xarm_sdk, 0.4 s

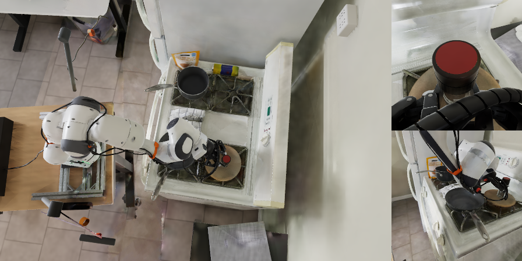R 738 -135 102, 67 -41 -62, -52 -85 0, 41. Camera 587 -358 1457, 1 27 -96, 100 -6 0
arm.set_servo_cartesian([738.4, -134.8, 101.7, -179.8, -52.0, -31.5])
arm.set_gripper_position(388)

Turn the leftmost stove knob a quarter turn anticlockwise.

arm.set_servo_cartesian([736.8, -134.2, 99.0, -180.0, -51.6, -31.3])
arm.set_gripper_position(721)
